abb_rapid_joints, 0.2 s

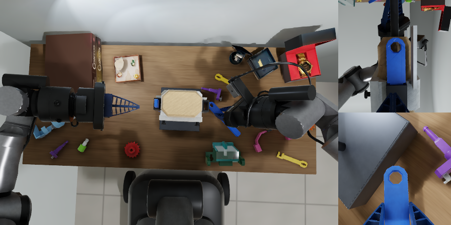R joints -39 -64 53 -98 -90 48 -95, 343 -138 75, 7 55 -83, 58 -70 -41, 25. L joints -21 48 -13 -85 126 79 0, 344 118 250, -1 -97 -26, 100 -1 0, 0. Camera 292 5 858, 6 4 -100, 1 -100 -4
T_ROB_R: MoveAbsJ [-38.9,-63.7,53.5,-98.3,-90.4,48.2,-95.3], vmax, fine, tool0;
T_ROB_R: g_MoveTo 24.6;
T_ROB_L: MoveAbsJ [-21.1,48.4,-12.5,-84.8,126.1,79.5,-0.3], vmax, fine, tool0;
T_ROB_L: g_MoveTo 0.0;

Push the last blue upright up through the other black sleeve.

T_ROB_R: MoveAbsJ [-39.0,-63.2,52.7,-97.0,-92.8,48.6,-88.3], vmax, fine, tool0;
T_ROB_R: g_MoveTo 11.3;
